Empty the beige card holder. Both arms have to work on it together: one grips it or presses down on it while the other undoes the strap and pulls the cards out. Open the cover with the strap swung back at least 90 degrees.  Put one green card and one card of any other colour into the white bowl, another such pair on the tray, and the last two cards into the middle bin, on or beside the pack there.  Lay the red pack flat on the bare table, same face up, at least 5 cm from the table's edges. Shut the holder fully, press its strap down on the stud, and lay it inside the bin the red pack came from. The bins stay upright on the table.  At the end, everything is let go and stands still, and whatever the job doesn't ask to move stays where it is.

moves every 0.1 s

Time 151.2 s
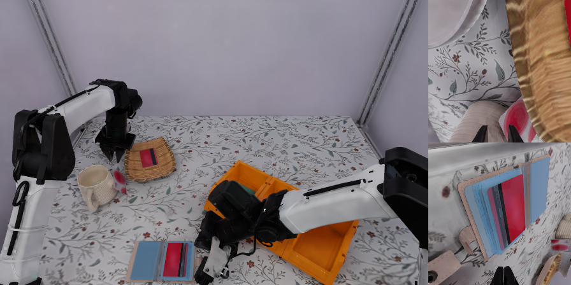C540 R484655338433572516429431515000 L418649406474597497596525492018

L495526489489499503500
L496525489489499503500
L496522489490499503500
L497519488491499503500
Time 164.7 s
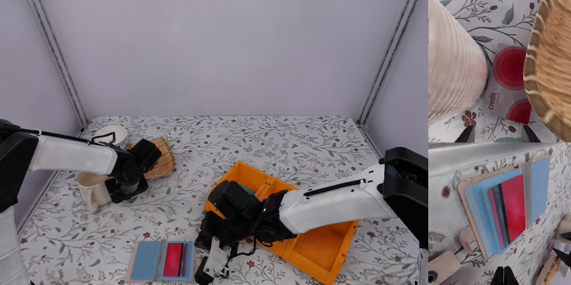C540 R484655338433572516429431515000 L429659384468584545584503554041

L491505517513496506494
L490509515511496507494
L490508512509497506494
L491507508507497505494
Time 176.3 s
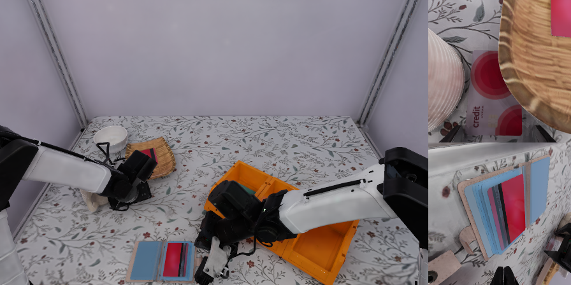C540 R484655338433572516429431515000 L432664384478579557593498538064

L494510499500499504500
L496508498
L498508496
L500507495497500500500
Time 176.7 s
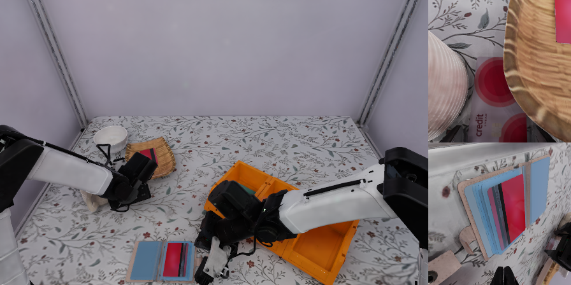C540 R484655338433572516429431515000 L431664386475576559592500539064

L500507494497501500500
L500507494496501500500
L501507494496501500500
L501507494496501500495
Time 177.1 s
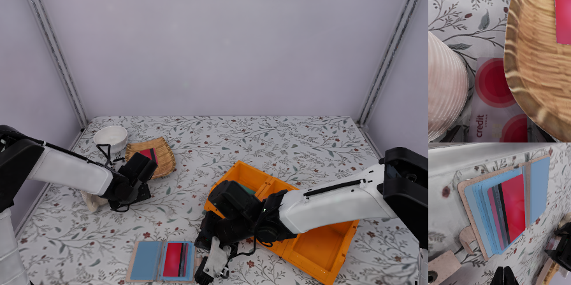C540 R484655338433572516429431515000 L431664386475576560592500539063

L501507494496501500495
L501507494496501500494
L500507493496501500500
L500506494496501500500
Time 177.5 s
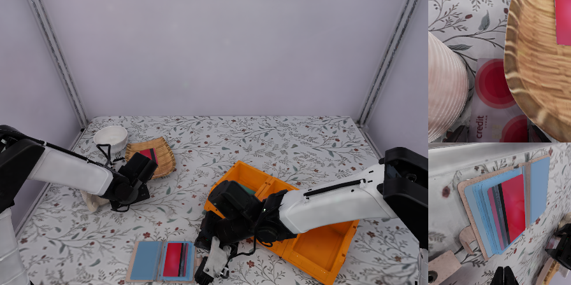C540 R484655338433572516429431515000 L430664386475576560592500539057

L501506494497501500500
L501506494497501500500
L501506494497501499500
L501506494497501499500
L501506494497501500500
L501506494497501500495
L501506494497501500495
L501506494497501499494
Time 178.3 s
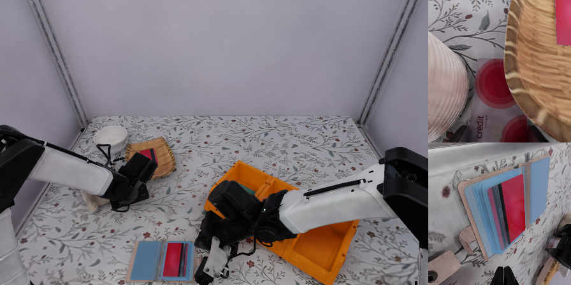C540 R484655338433572516429431515000 L430664386475576560592500539053

L501506494497501499494
L501506494497501499495
L501506494496501499495
L501506494496501500507
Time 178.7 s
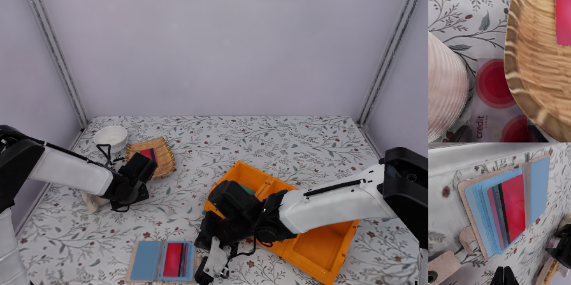C540 R484655338433572516429431515000 L430664386475576560592500539053

L501506494496501499500
L501506494496501499500
L501506494496501499500
L501506494496501499500
L501506494497501499500
L501506494496501499500
L501506494496501499500
L501506494496501499500
L501506494496501499500
L501506494496501499500
L501506494497501499500
L503505490497501499500
L506505485496501499500
L509505480496501499500
L509504476496500499500
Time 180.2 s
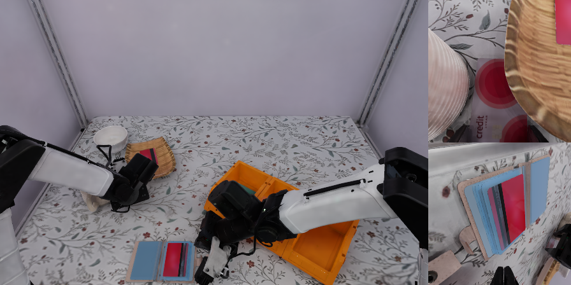C540 R484655338433572516429431515000 L431664385474575561592500540053

L511504473496500499500
L512504471495501499500
L513504471495501499500
L514504471495501499500
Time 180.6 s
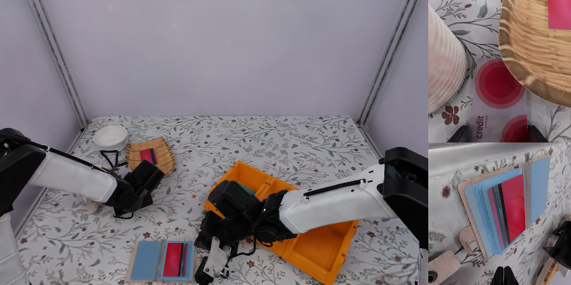C540 R484655338433572516429431515000 L434664381474574562592500540053

L515504471494501499500
L515504471494501498500
L515504472494500498500
L514504474494500498500
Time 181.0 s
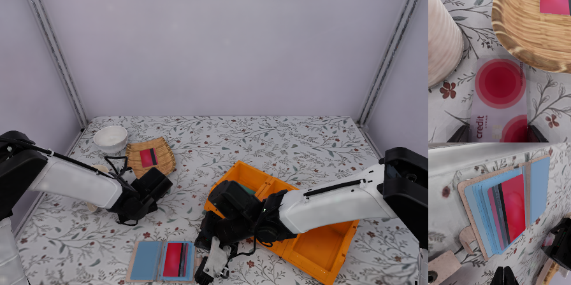C540 R484655338433572516429431515000 L438664376473574562592500540053

L513504476494501498500
L509504481494501498500
L509504482493501498500
L509504483493501498500
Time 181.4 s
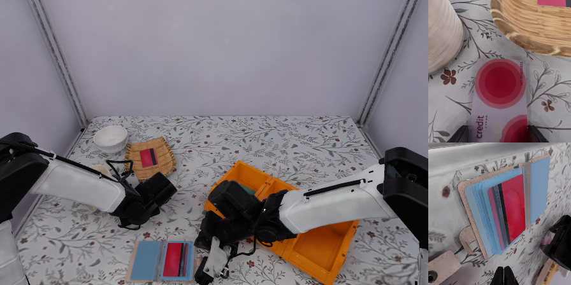C540 R484655338433572516429431515000 L440664373473574562592500540053

L511504481493501498500
L512504482494502498500
L511504483494502498500
L509504486494502499500
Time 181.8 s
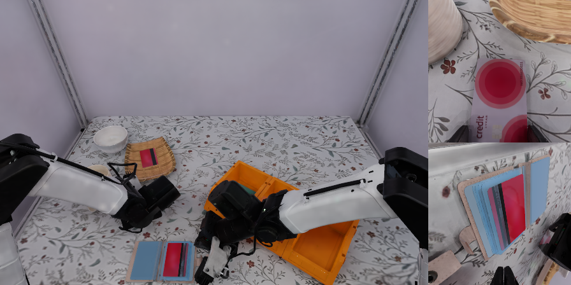C540 R484655338433572516429431515000 L442664370473574561592500540053

L507504488494502498500
L506503489494502498500
L506503490495502499500
L506504490495502499500
L506503490495502499500
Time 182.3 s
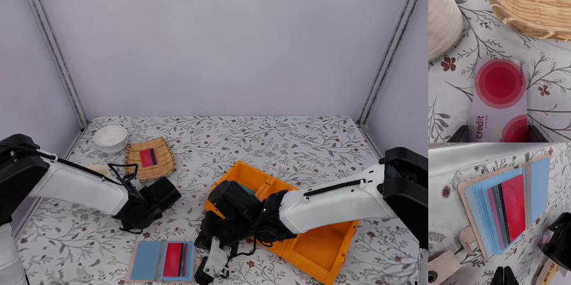C540 R484655338433572516429431515000 L442664370473574561592500540053

L506503491495502498500
L505503491495502499500
L505503492495502499500
L505503492495502499500
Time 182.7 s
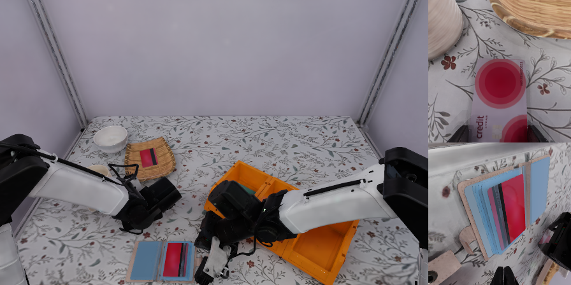C540 R484655338433572516429431515000 L442664370473574561591500540053

L505503492495502499500
L505503493495502499500
L503503495495502499514
L501503497495502499513
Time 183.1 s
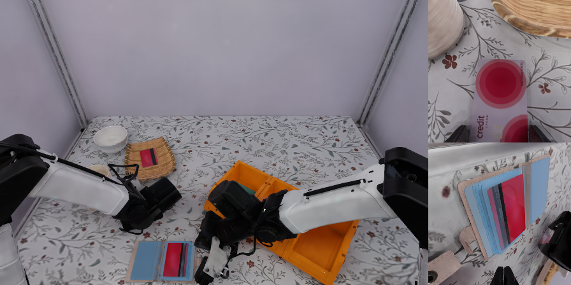C540 R484655338433572516429431515000 L442664369472575561591500541061

L502503497495502498510
L504504497496503498500
L504496498495503498500
L503489500495503498500
L502486502492503496500
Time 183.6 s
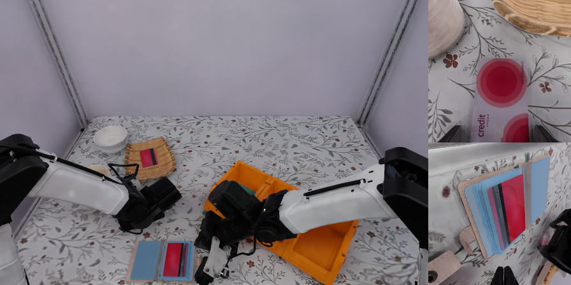C540 R484655338433572516429431515000 L442664369473576559592501540066

L501483505489503495500
L499482509485503493500
L499482511483502491500
L498482513482502490500
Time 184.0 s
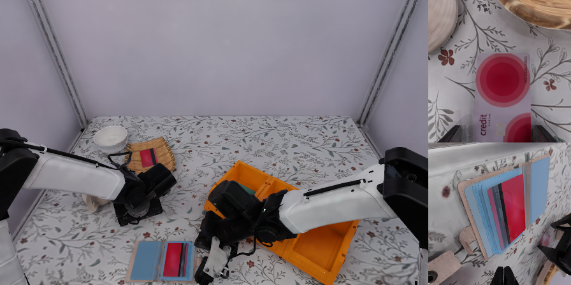C540 R484655338433572516429431515000 L441664369478587543592503539066

L499482514482502489500
L501483515482503489500
L501486514481503489500
L500489512481503490500
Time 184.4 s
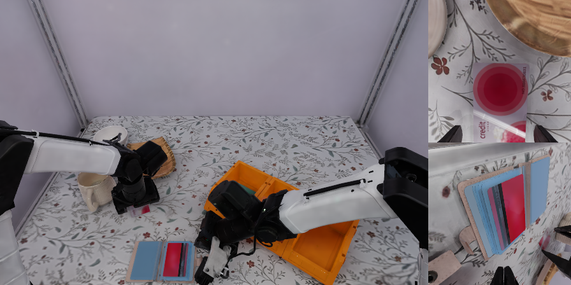C540 R484655338433572516429431515000 L441662372488596523592502539066

L499489511481503490500
L499488509487503492500
L499487509487503492500
L498487509487503492500
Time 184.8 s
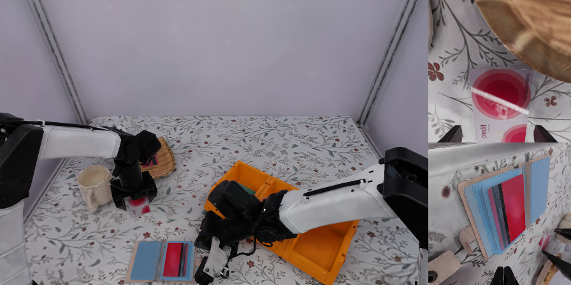C540 R484655338433572516429431515000 L440662373495600504592503538066

L499487511490503493500
L498487510495502495500
L498488506499502497500
L500487507502502498500
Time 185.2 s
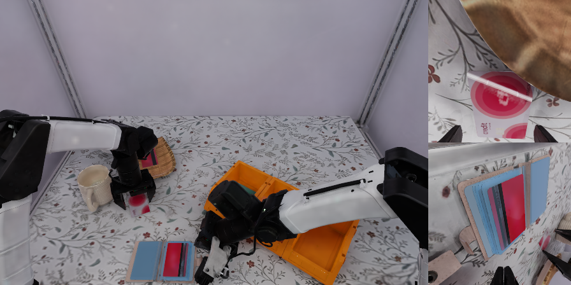C540 R484655338433572516429431515000 L440662373499600494593503537066

L500487511504501499500
L500487513506501499500
L499489513506500499500
L498492509504500500500
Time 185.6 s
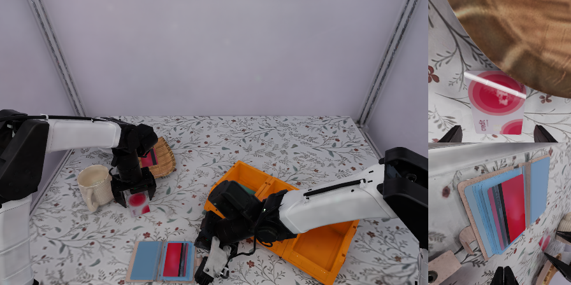C540 R484655338433572516429431515000 L440661374500600494593502536066

L498493508504500500500
L499493506504500500500
L500495503
L500496502
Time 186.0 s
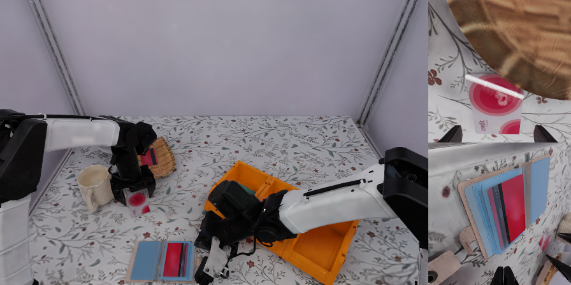C540 R484655338433572516429431515000 L440660376501600496593501536066

L500497502
hold
hold
hold
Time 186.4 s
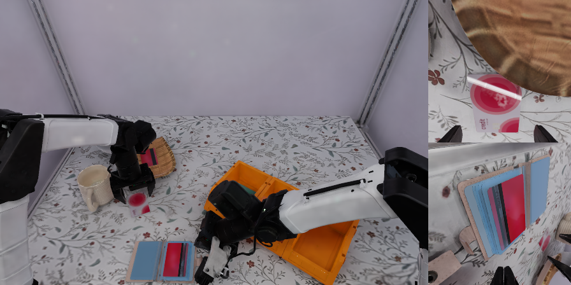C540 R484655338433572516429431515000 L440659376501600498593500536066

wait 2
L500501499
L500501498
L500501498
L500501498
L500501498
L500501498
L500501498
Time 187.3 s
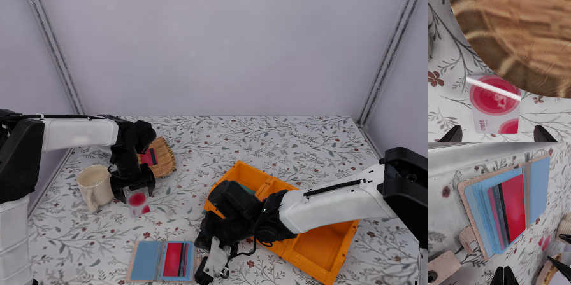C540 R484655338433572516429431515000 L440659376501600498593500536066

hold
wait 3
L499507500499499499500
L497512501
L496515501498498498500
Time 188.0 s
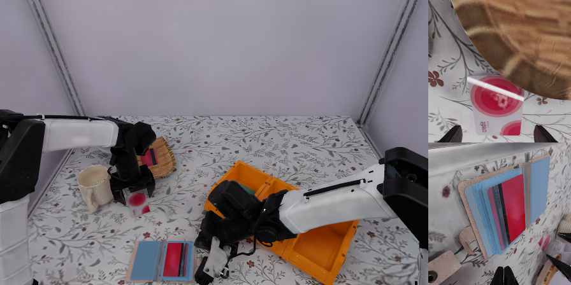C540 R484655338433572516429431515000 L440660376501600497593500536066

L496516502499498498500
L497516503
L497516502
L498516502
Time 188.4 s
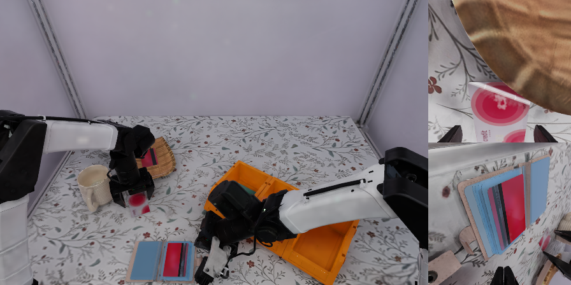C540 R484655338433572516429431515000 L439662376501600498593500537066

L498517501
L498517500
L498515500497499499500
L498513501497499499500
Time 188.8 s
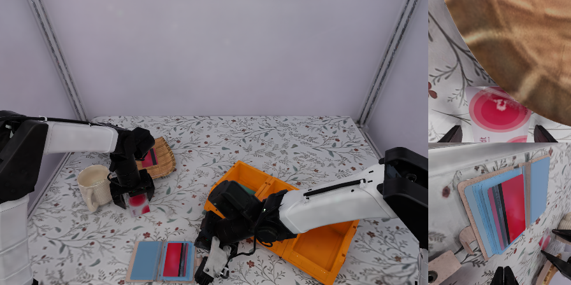C540 R484655338433572516429431515000 L439664376502600499593499537066

L498512501497499500500
L498512500497499500500
L498511500497499500495
L498511500497499500495
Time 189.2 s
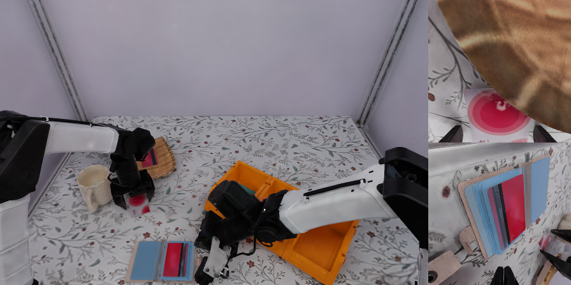C540 R484655338433572516429431515000 L439665376502600499593499537063

L498509500497499499494
L498506500498499499495
L498506500498499499495
L499506500
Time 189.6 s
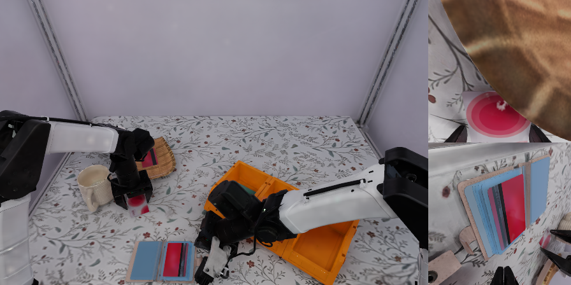C540 R484655338433572516429431515000 L439665376502600498593499538056

L499506500
L499506500
L499506499
L499506499
L499506499
L499506499498500500495
L499506499498500500495
L500506499498500500494
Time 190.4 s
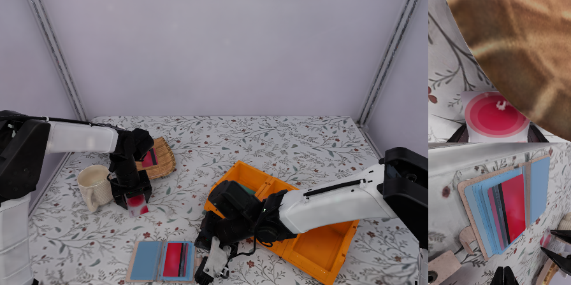C540 R484655338433572516429431515000 L438665376502600498592499538054

L500506499498500500494
L500506499498500500495
L500506499498500500507
L500506499
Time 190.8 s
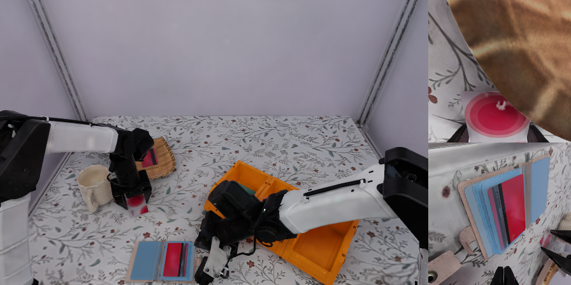C540 R484655338433572516429431515000 L438665376502600498592499538053

L500506499
L500506499
L500506500
L500506499
L500506499
L500506499
L500506499
L500506499
L500506499
L500506499
L500506499
L500502499
L500499499
L500495500
L501490501
L501483501
L501476500
